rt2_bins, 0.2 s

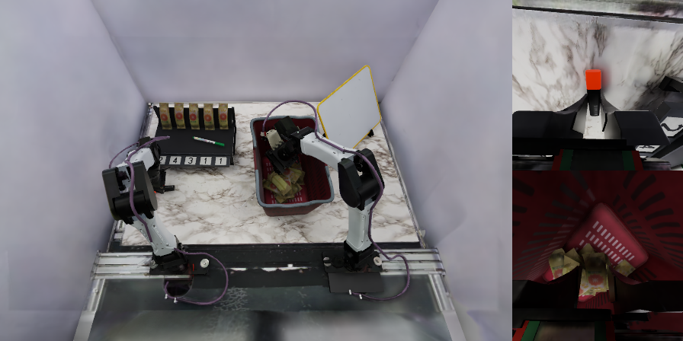R 362 -73 58, 21 32 -93, 72 -69 -7, 49. L 294 416 21, -3 33 -94, 100 8 0, 25. Camera -170 39 957, 50 -1 -87, -1 -100 0

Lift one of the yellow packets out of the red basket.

0 127 127 128 128 129 128 139 128 128 128 128 128 128 200
